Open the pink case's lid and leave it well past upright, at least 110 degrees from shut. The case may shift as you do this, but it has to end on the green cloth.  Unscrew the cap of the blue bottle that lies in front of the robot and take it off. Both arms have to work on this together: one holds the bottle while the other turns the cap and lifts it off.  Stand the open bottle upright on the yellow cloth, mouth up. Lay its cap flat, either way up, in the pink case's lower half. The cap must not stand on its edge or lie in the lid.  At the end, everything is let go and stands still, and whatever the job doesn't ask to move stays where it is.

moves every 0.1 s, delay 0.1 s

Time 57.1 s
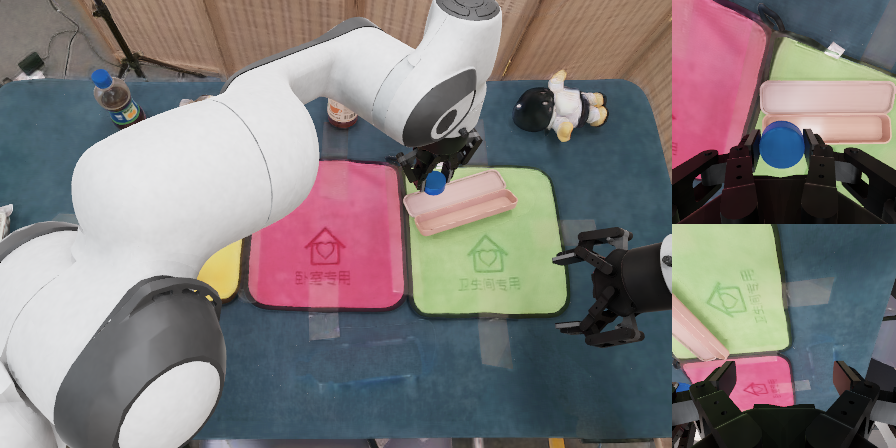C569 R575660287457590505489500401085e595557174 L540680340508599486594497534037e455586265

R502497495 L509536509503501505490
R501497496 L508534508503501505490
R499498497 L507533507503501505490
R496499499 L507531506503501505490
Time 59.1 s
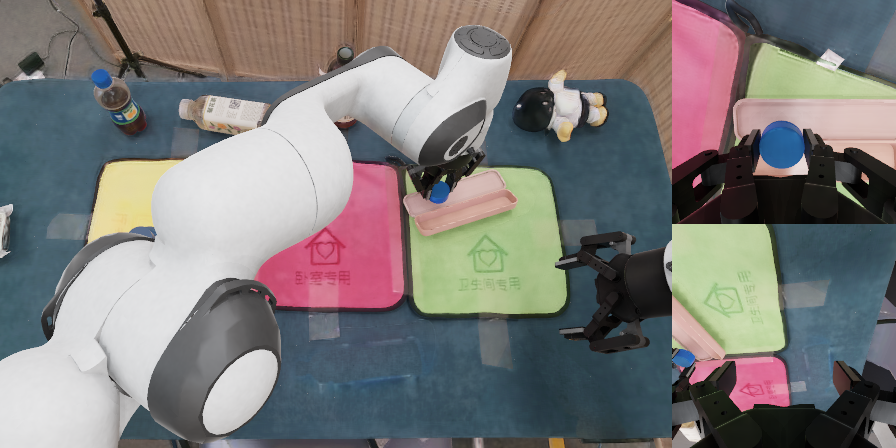C569 R575659286458590505490500401085e596558171 L545695343504599489594500533037e462598267

L497498497
L497498497
L497498497
L497498497
L497498497
L497498497
L497498497
L498498497
L498498497
L499498497
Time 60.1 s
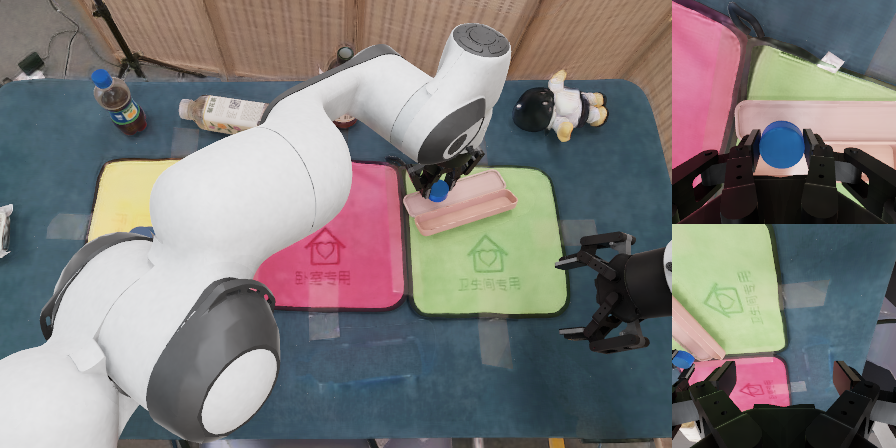C569 R575659286458590505490500401085e596558171 L545694343504599489594500534037e462598267

L500499498
hold
hold
hold
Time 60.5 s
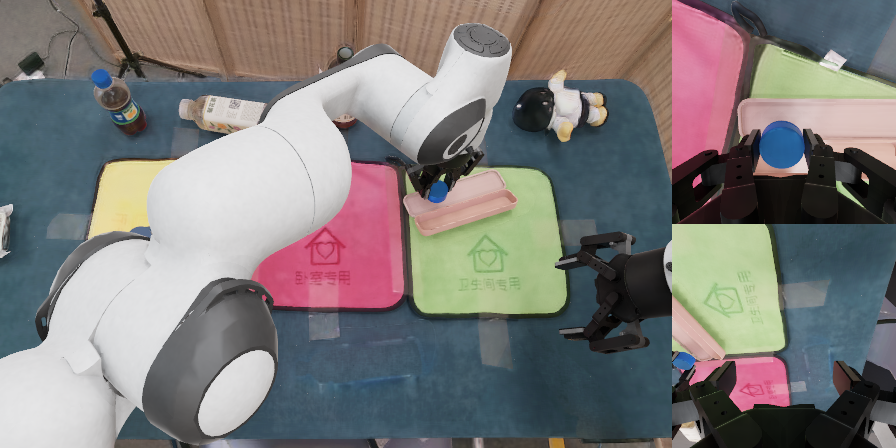C569 R575659286458590505490500401085e596558171 L544694343504599489594500533037e462597267

hold
L499507502
L497513503
L497518504
L498521505
L500521506
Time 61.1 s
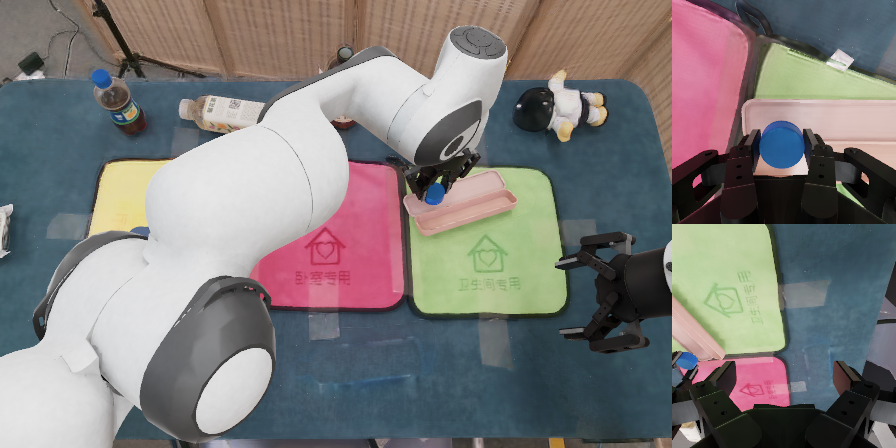C569 R575659286458590505490500401085e596558171 L543695342503599488594501534037e461597267

L503521506
L504520506
L505516506
L505515506
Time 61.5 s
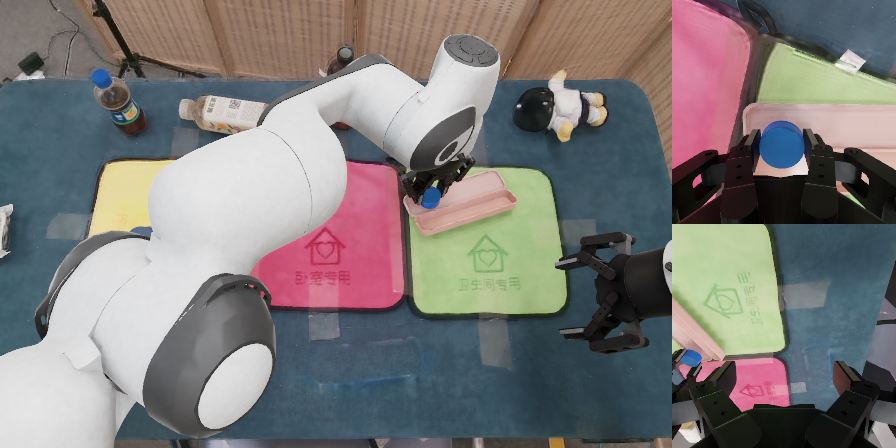C569 R575659285458591505490500401085e596558171 L542699342503599487594501534037e461599268

L505515507
L505515507
L505515506
L505515506
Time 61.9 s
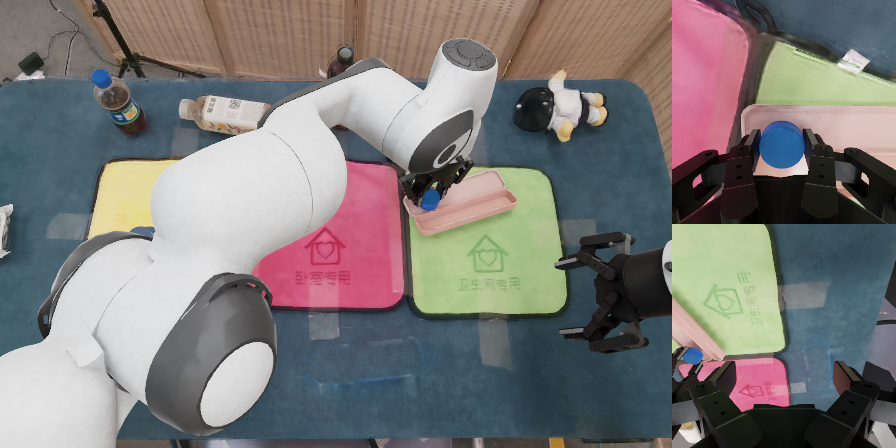C569 R575659286458591504490500401085e596558171 L542701342503599487594501534037e461599268

L505513506
L505512507
L505510507
L505510507
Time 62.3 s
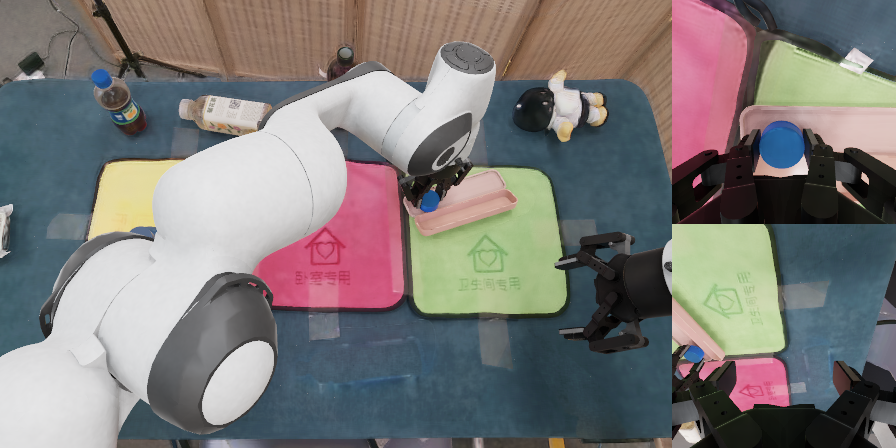C569 R575659286458591504490500401085e596558171 L542702341504599487594501534037e461600268

L505509507
L505509507
L505509506
L505507505
L505505504
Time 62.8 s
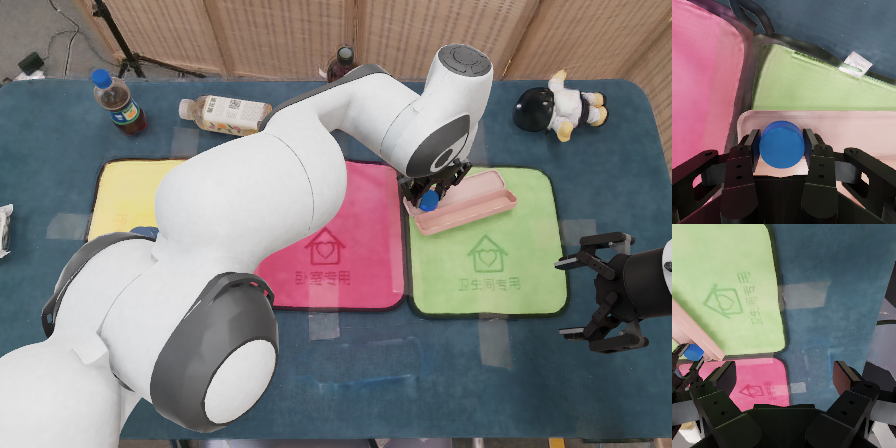C569 R575659286458591504490500401085e596558171 L542703342504599488594500533037e462601269

L504505503
L503505503
L502505502
L502504501
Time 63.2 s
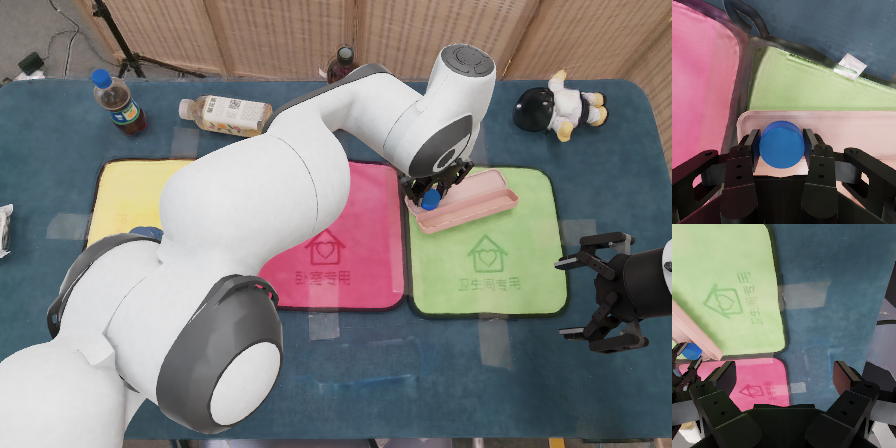C569 R575659286458591504490500401085e596558171 L543703343504599489594500533037e462601268

L501504500
L501503500
L501503499
L501503499
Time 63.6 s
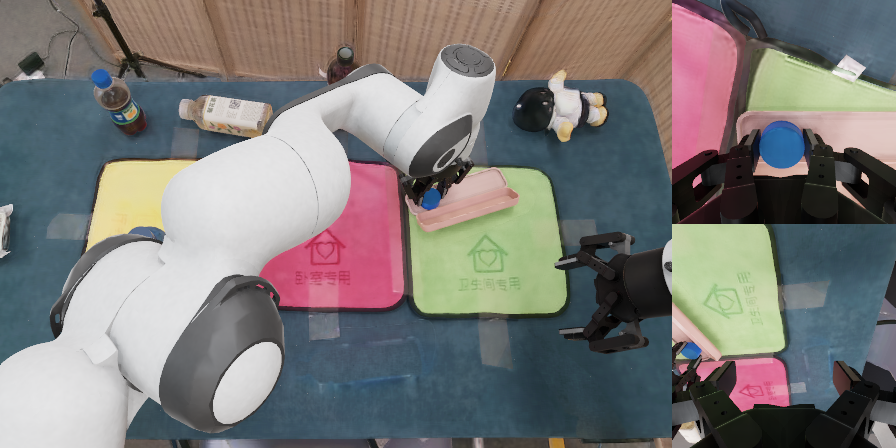C569 R575659286458591504490500401085e596558171 L543703343504599489594500533037e463602268

L501503499
L501496499
L501490499
L501485499
L500479499
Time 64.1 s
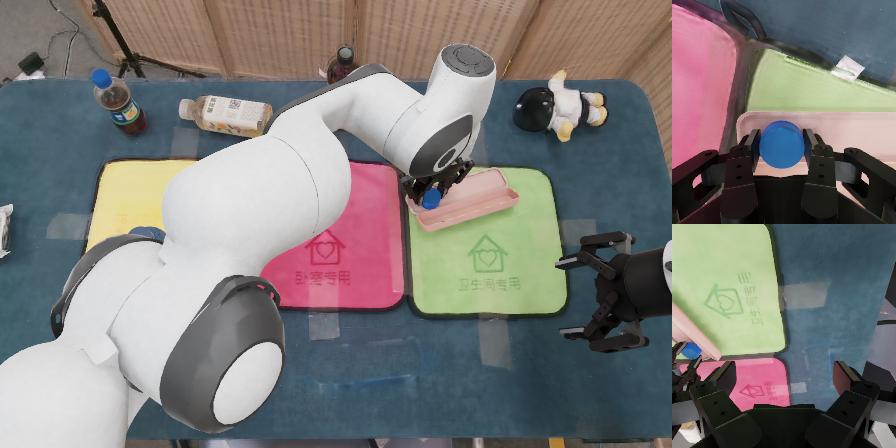C569 R575659286458591505490500401085e596558171 L543703344504599489594500533037e463602268

L499481498
L498482497
L497485495
L496486494
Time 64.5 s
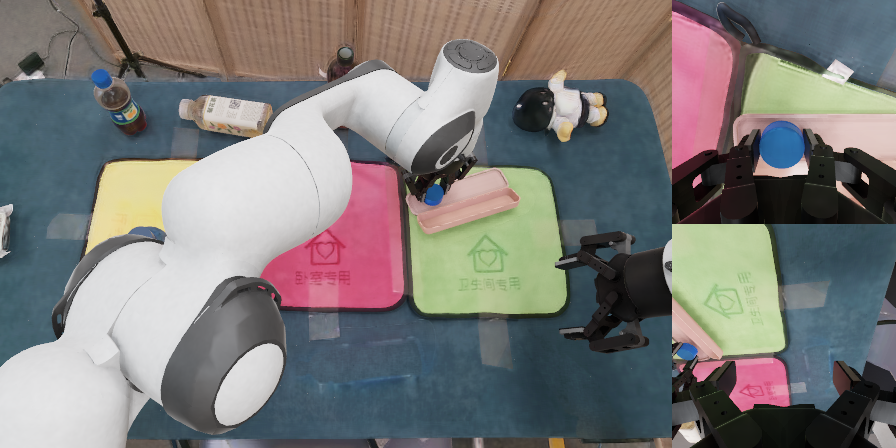C569 R575659286458591505490500401085e596558171 L544702345505599490594498533037e463602268

L496486493
L496486493
L496487494
L498489494
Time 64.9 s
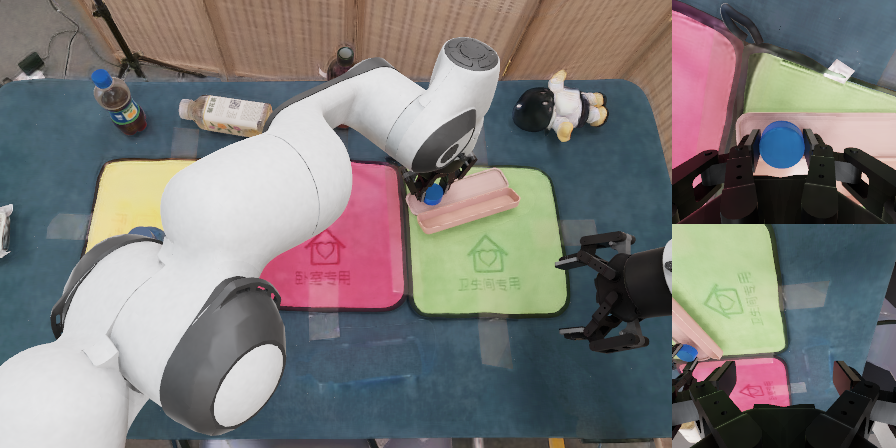C569 R575659286458591505490500401085e596558171 L544700345504599490594499533037e463601268

L498493495
L499498495
L498502496
L498504497
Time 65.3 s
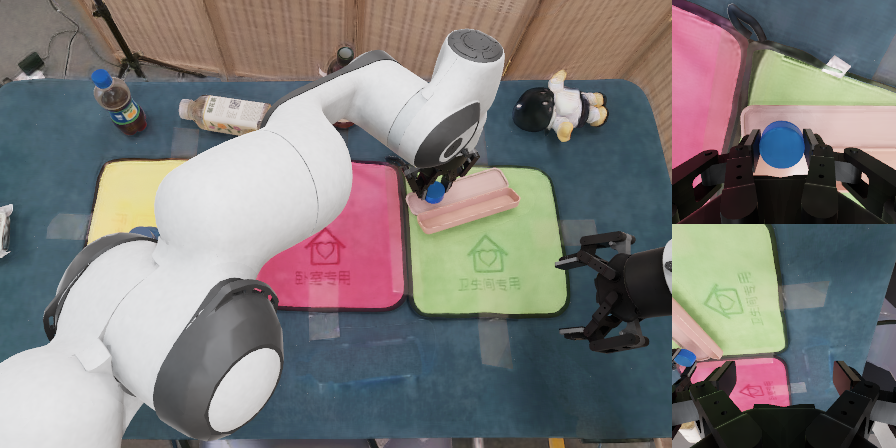C569 R575659286458591505490500401085e596558171 L544697344504599489594500533037e463599268

L498503500
L499501502
L499500503
L500499503
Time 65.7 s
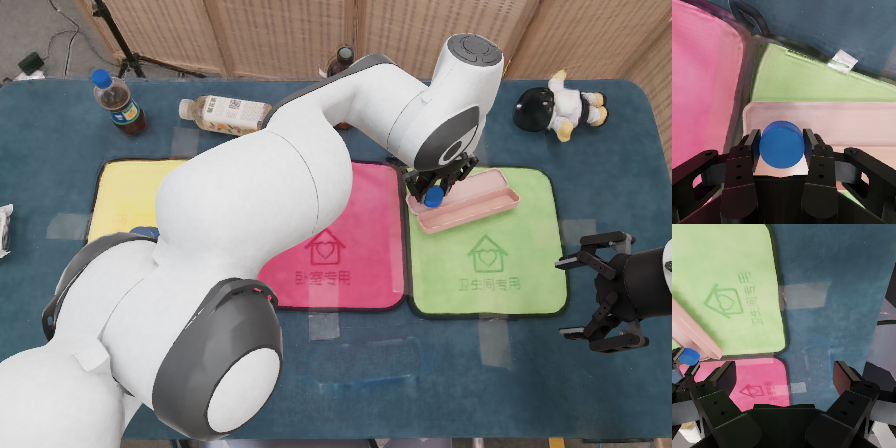C569 R575659286458591505490500401085e596558171 L543698342504599488594501533037e462599268

L500500502
hold
hold
hold
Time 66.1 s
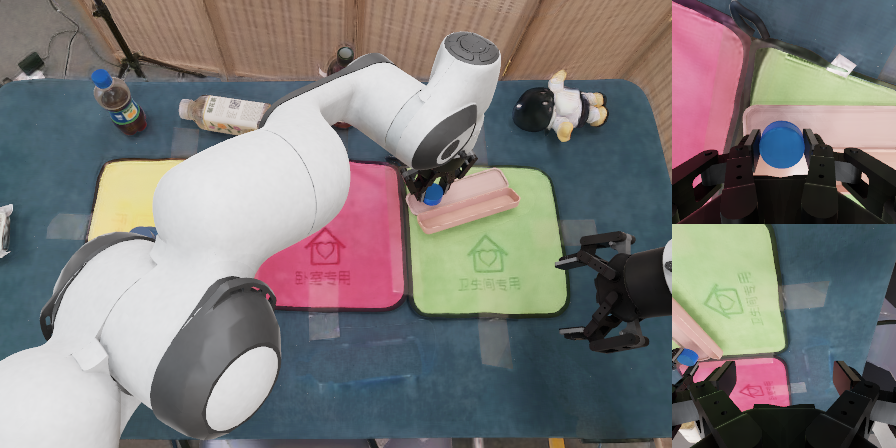C569 R575659286458591505490500401085e596558171 L543698343504599488594500533037e462599268

hold
L502501502
L503503505
L504506505
L505509506
L505511506
L506514505
L506516504
L507518504
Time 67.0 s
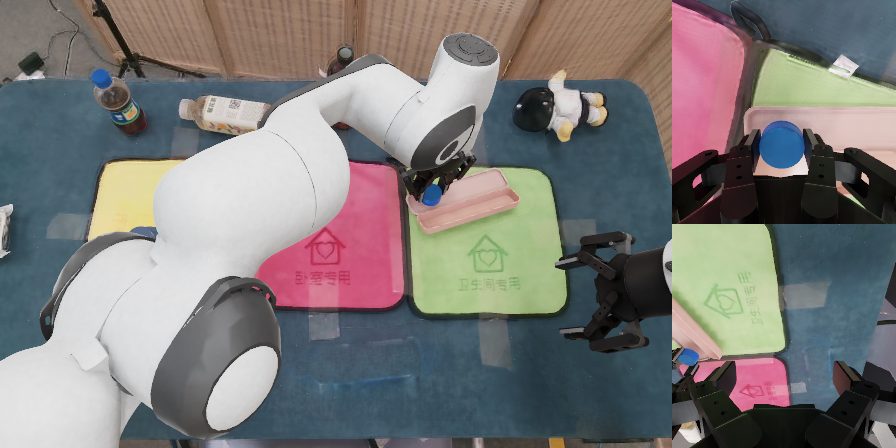C569 R575659286458591505490500401085e596558171 L543699343504599488594500533037e462599268

L508517504
L508516505
L508514505
L508512505
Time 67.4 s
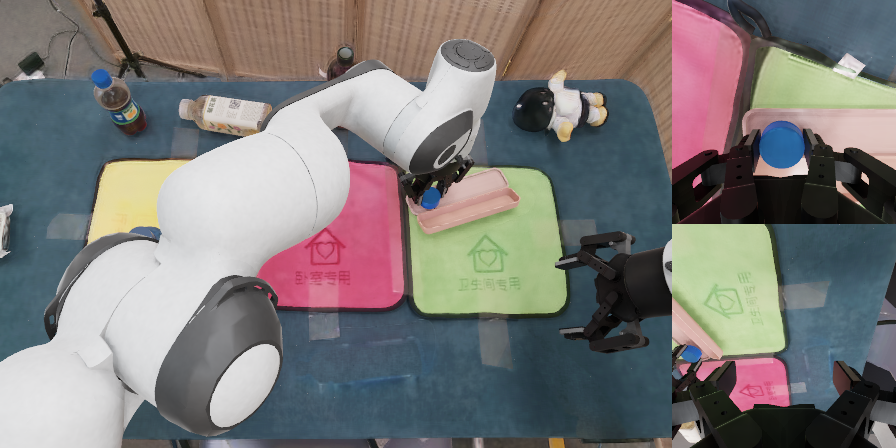C569 R575659286458591505490500401085e596558171 L542702343504599488594500533037e462600268

L508510505
L508509506
L508509506
L508509506
L508509506
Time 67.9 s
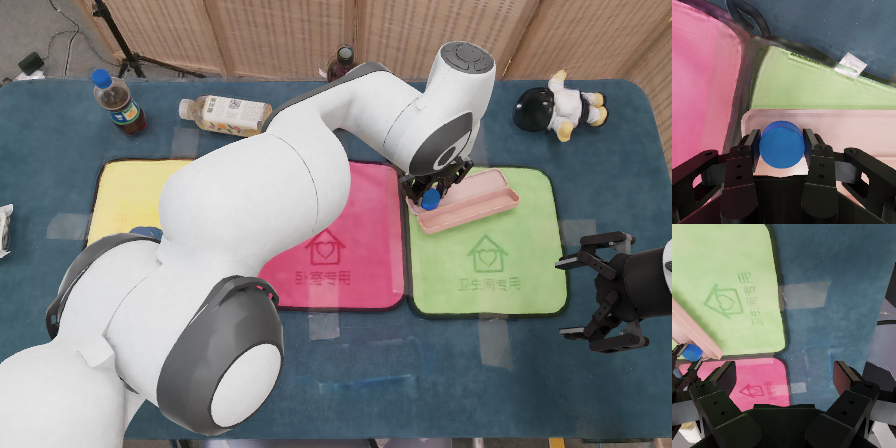C569 R575659286458591505490500401085e596558171 L543702343504599488594500533037e463601268

L508507506
L506506506
L505505505
L503504504
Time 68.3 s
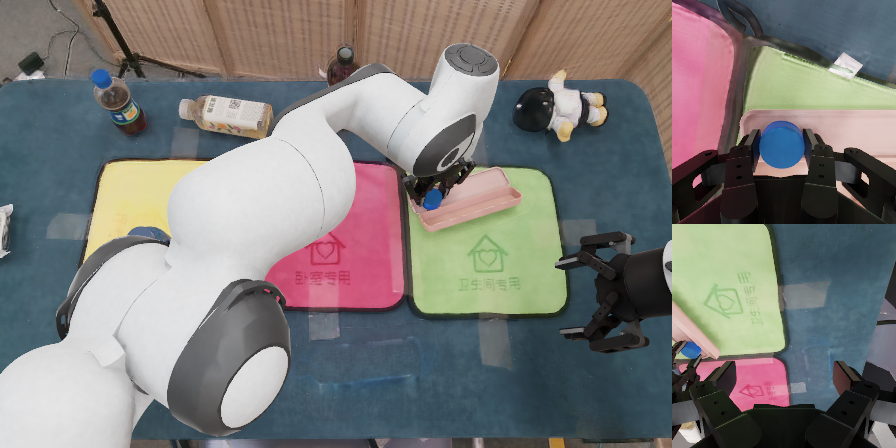C569 R575659286458591504490500401085e596558171 L544703343504599488595500533037e464602268

L501503503
L500502502
L500502502
L500502502
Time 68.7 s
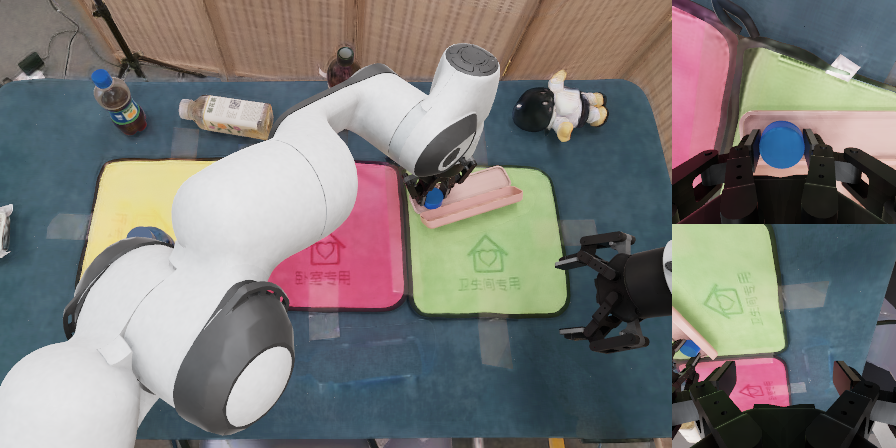C569 R575659286458591504490500401085e596558171 L544704344504599488594500533037e464604268

L500497502
L500493502
L499489504
L499485505
L498485505
L498487505
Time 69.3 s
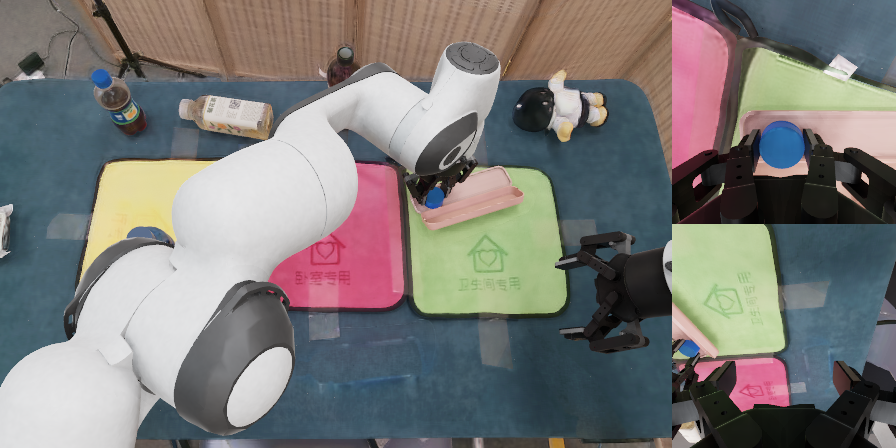C569 R575659286458591504490500401085e596558171 L545703344504599488594500533037e464604268

L497489504
L496490503
L496489503
L497489503
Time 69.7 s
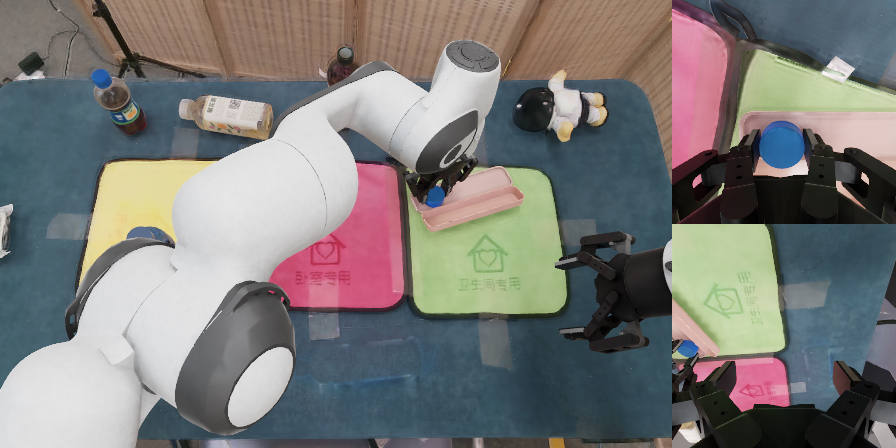C569 R575659286458591504490500401085e596558171 L545703344505599488594500533037e465604268

L497489502
L497491501
L497493500
L498495498
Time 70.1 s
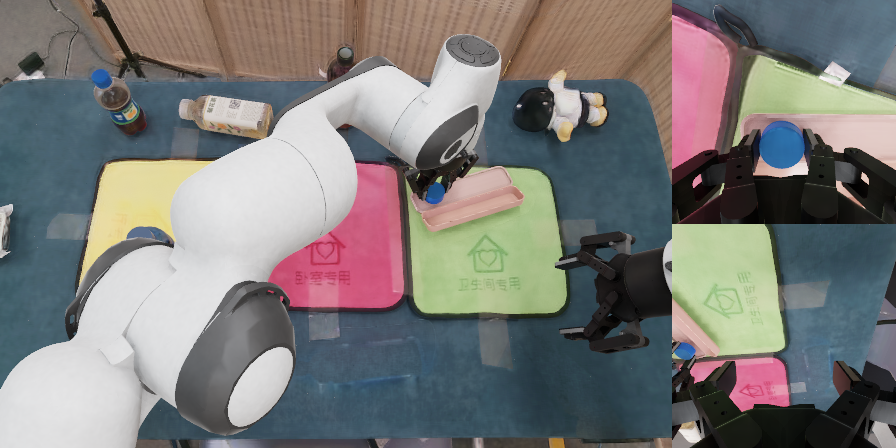C569 R575659286458591505490500401085e596558171 L545701346505599488594499533037e465604268

L498496498
L498497498
L498498498
L498500497
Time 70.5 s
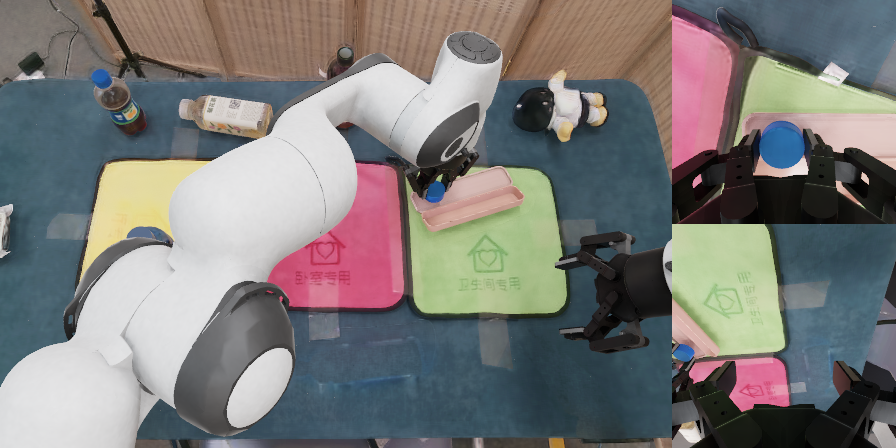C569 R575659286458591504490500401085e596558171 L545700346504599489594500533037e465604268

L498501497
L498501498
L498501499
hold
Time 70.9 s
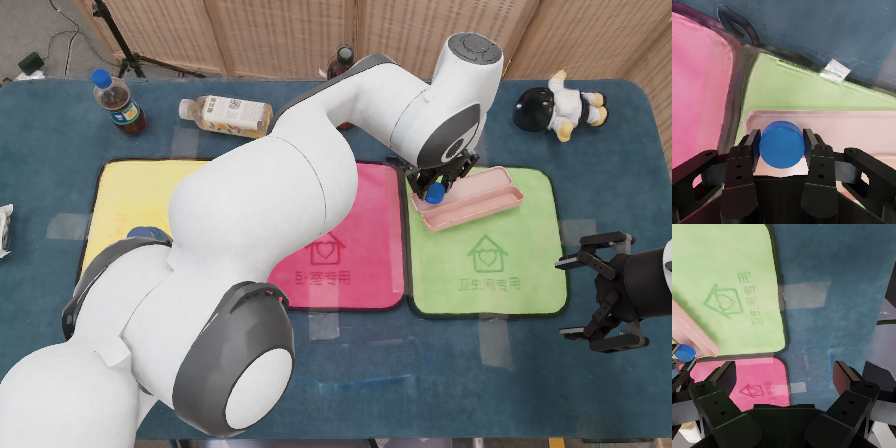C569 R575659286458591505490500401085e596558171 L544700345504599488594500533037e464603268

hold
hold
hold
hold
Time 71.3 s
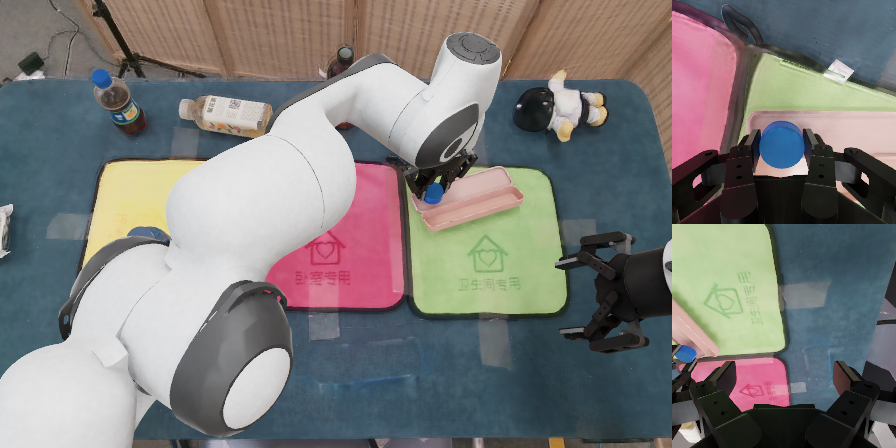C569 R575659286458591504490500401085e596558171 L544700345504599488594500533037e464603268

hold
hold
hold
hold
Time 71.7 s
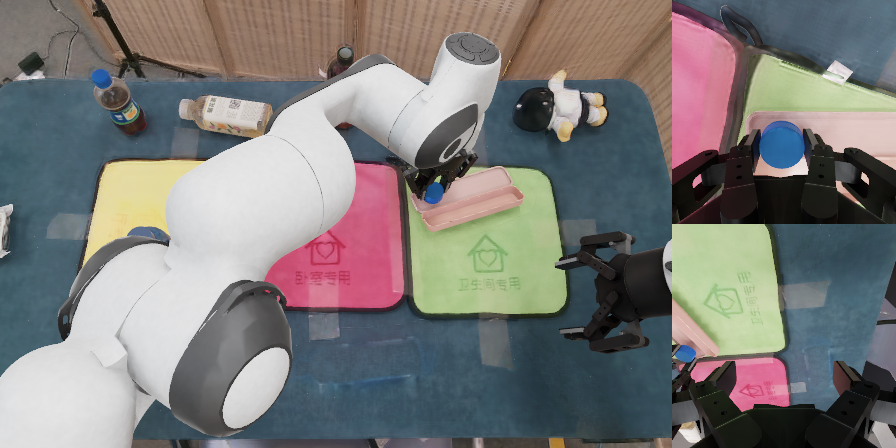C569 R575659286458591504490500401085e596558171 L544700345504599488594500533037e464602268

L501503500
L502505500
L502507500
L502509500
L502509501
L502509501
L503509501
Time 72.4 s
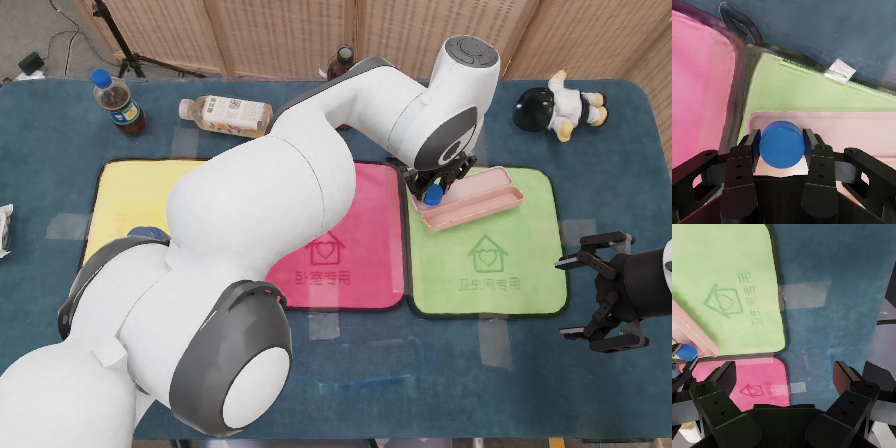C569 R575659286458591504490500401085e596558171 L544701345504599488594500533037e464602268

L503508501
L503507502
L504507502
L504506502
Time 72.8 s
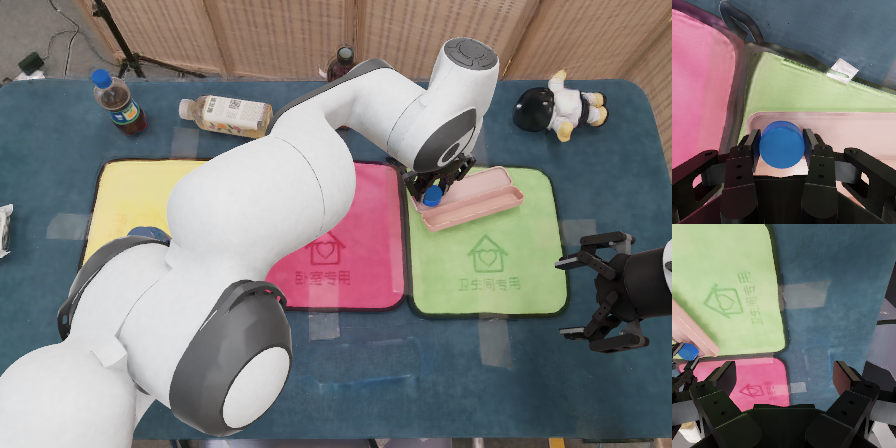C569 R575659286458591504490500401085e596558171 L544702344504599488594500533037e464603268

L504506502
L504506502
L504505502
L503504502
L503502503
L503500503
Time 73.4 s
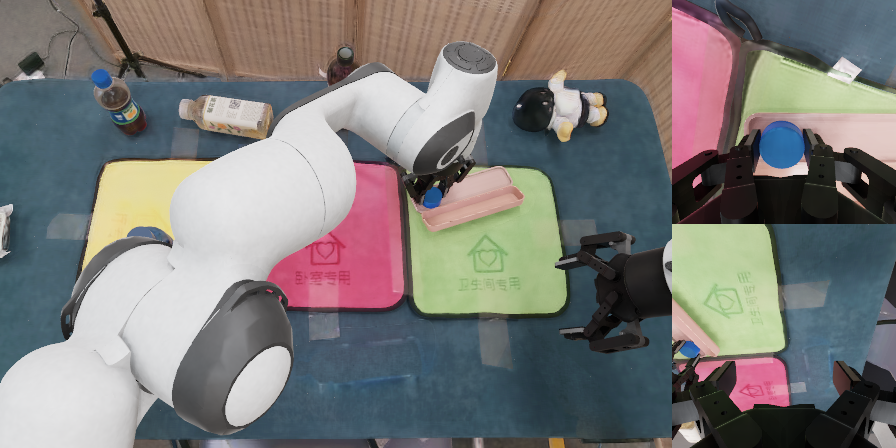C569 R575659286458591504490500401085e596558171 L544704344504599488594500533037e464604268

L502499502
hold
hold
L498499499
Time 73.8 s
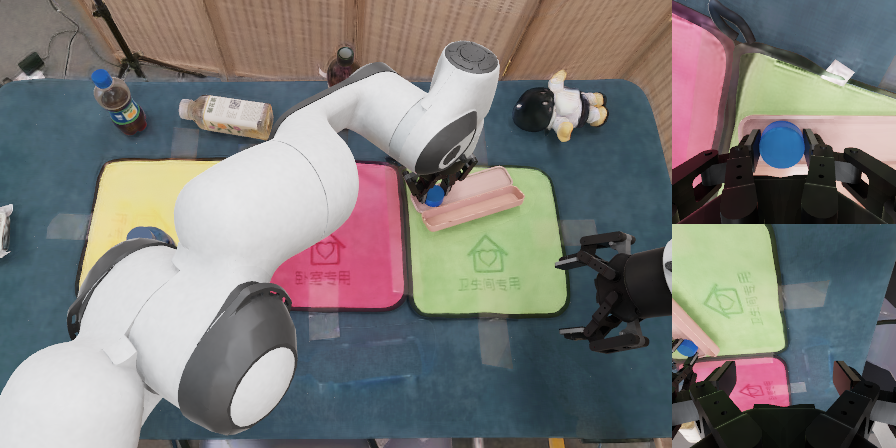C569 R575659286458591504490500401085e596558171 L545704345505599489594499533037e465605268

L498499499
L498499499
L498499499
hold
hold
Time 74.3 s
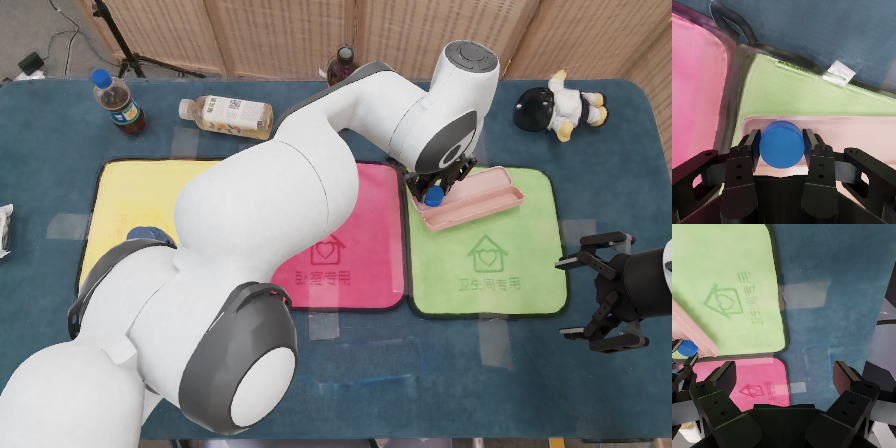C569 R575659286458591504490500401085e596558171 L545704345504599488594500533037e465605268

hold
L499499500500500500514
L499499500500500500512
L499499500500500500512
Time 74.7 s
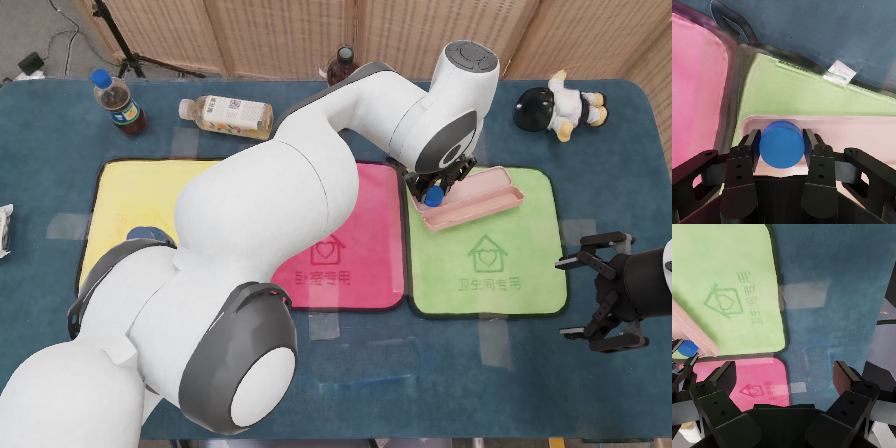C569 R575659286458591504490500401085e596558171 L545704345504599488594500533040e465605268

L500499500500500500506
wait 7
L499492500
L499485501
L497468501
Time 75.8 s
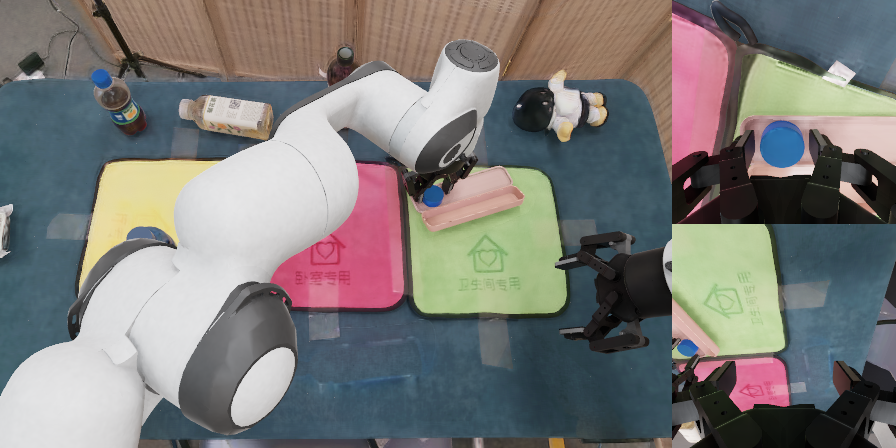C569 R575659286458591504490500401085e596558171 L545703345504599488594500533049e465604268

L494453500
L489440496
L483432491
L483451489
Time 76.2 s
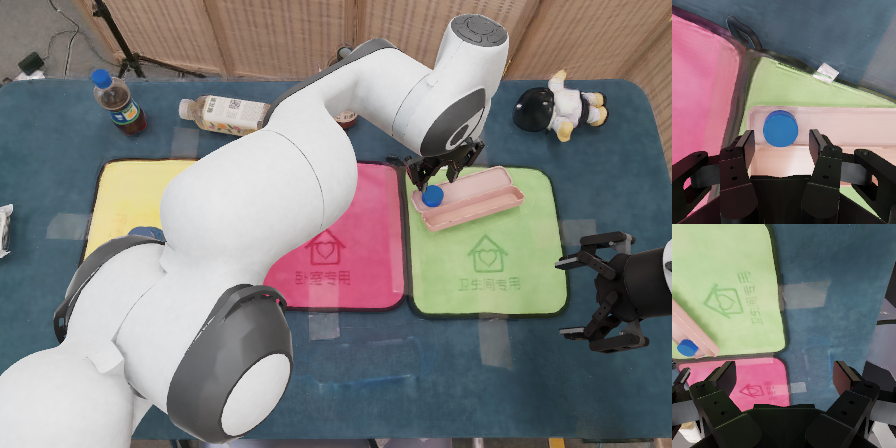C569 R575659286458591504490500401085e596558171 L544691346505599489594499534049e464599267

L485472488
L489492488
L493504490
L495507492
